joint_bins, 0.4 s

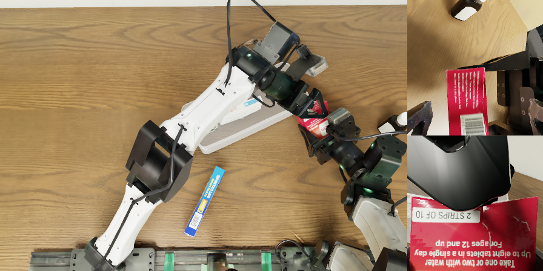R joints -18 69 16 29 -45 -25, 319 -233 145, 83 46 -30, 51 -85 10, 68. L joints -42 135 126 -48 49 -6, 336 -214 187, -23 -80 -56, -66 -29 69, 75. Camera 25 34 900, 32 0 -95, -1 -100 0

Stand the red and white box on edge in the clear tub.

128 128 128 128 128 128 173 125 133 132 130 127 126 180
